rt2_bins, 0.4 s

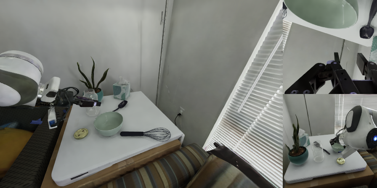R 657 113 155, 83 -32 -46, 25 95 -21, 36. Camera 403 -304 439, 77 46 -45, 53 -85 5

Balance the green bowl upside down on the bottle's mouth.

0 137 124 112 125 113 126 166
